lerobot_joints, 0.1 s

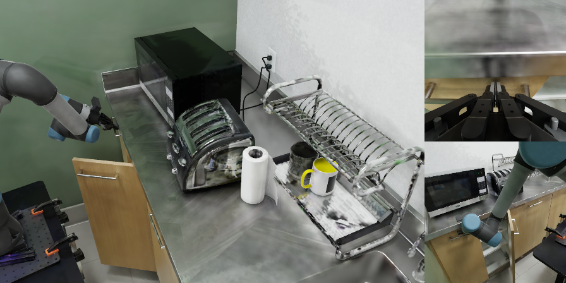R joints -143 -37 97 -188 -125 37, 592 440 -66, 75 -16 -64, -21 -98 -1, 1. Camera 122 -1112 1009, 44 67 -60, 83 -55 0
{"j1.pos": -142.8, "j2.pos": -36.8, "j3.pos": 97.0, "j4.pos": -188.4, "j5.pos": -125.2, "j6.pos": 37.0, "grip.pos": 2}

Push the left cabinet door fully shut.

{"j1.pos": -143.3, "j2.pos": -36.8, "j3.pos": 97.0, "j4.pos": -188.8, "j5.pos": -124.8, "j6.pos": 36.2, "grip.pos": 0}
